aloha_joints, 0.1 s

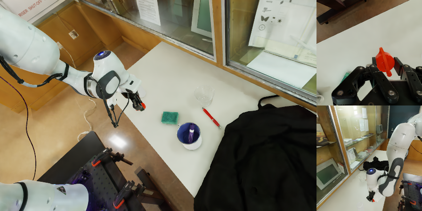R joints 20 31 -1 -133 -3 163 48, 472 169 70, -2 -2 -100, 46 89 -3, 41. Camera 386 -399 703, 18 60 -78, 70 -64 -33
[0.355, 0.548, -0.011, -2.321, -0.045, 2.850, 0.840, 0.47]

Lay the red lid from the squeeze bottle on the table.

[0.330, 0.644, 0.005, -2.277, -0.040, 2.927, 0.816, 0.01]
